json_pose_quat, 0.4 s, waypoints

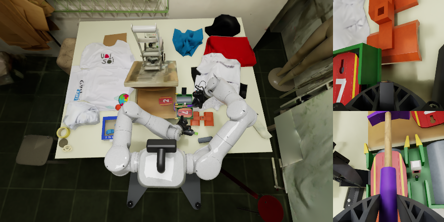R 413 -209 201, -21 48 -85, 97 -3 -25, 19. L 316 -162 94, 52 -43 -74, -82 -1 -57, 10. Camera -15 -31 1343, 32 2 -95, 2 -100 -1
{"right": {"position": [0.413, -0.209, 0.201], "rotation": [0.259, -0.712, -0.646, -0.090], "gripper": 0.019}, "left": {"position": [0.316, -0.162, 0.094], "rotation": [0.058, -0.615, 0.700, -0.358], "gripper": 0.010}}

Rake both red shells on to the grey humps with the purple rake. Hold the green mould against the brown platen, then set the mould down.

{"right": {"position": [0.442, -0.190, 0.205], "rotation": [0.256, -0.714, -0.645, -0.093], "gripper": 0.000}, "left": {"position": [0.315, -0.160, 0.091], "rotation": [0.058, -0.617, 0.701, -0.352], "gripper": 0.000}}
